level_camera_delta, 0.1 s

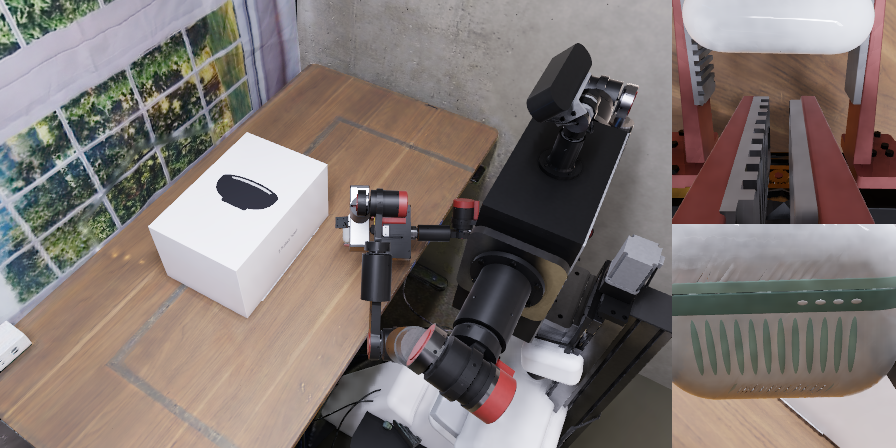R 35 1111 915, -100 0 2, 2 -50 86, 60. L 56 1062 887, 2 87 50, 1 -50 87, 5. Camera 1190, 0 76 65, 100 0 0

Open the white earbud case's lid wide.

R500498501499500501459 L500503502500500501499
